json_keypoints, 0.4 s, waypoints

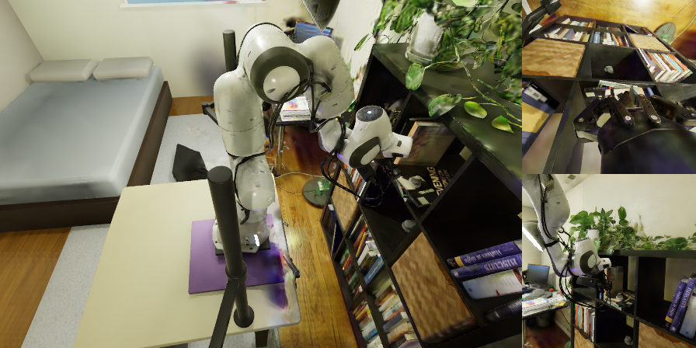R 525 68 470, 53 6 -85, -10 99 1, 40. Camera -35 -528 1156, 8 69 -72, 99 -12 0
{"arm": {"points": [462.3, 61.2, 571.5, 528.6, 38.6, 469.6, 522.4, 98.3, 470.0]}}

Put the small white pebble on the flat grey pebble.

{"arm": {"points": [458.3, 61.6, 573.8, 524.9, 38.9, 472.1, 519.1, 98.0, 472.5]}}
